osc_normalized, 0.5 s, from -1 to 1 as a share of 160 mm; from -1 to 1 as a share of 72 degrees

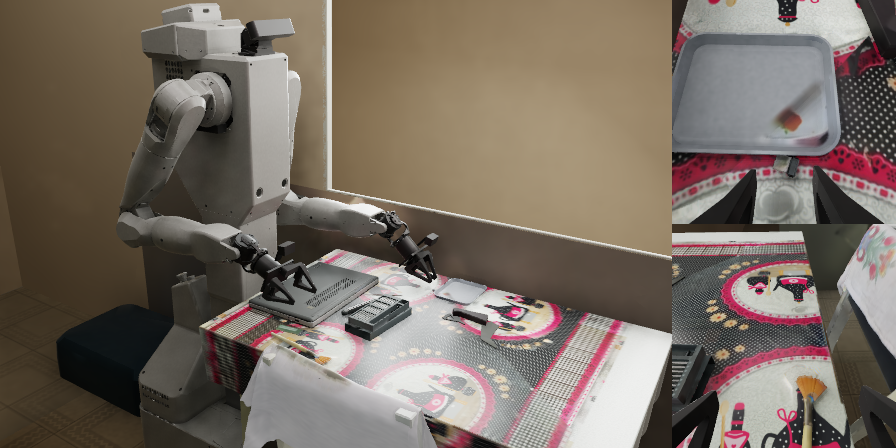R 439 -259 147, 93 -2 -37, -2 -100 1, 89. L 568 228 41, 75 -1 -67, -1 -100 1, 35. Camera 1354 -1455 888, -53 78 -34, 83 56 0

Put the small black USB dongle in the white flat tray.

[0.000, 0.000, 0.000, 0.000, 0.000, 0.000, -0.97, 0.032, -0.020, -0.032, 0.007, 0.006, -0.005, 0.22]
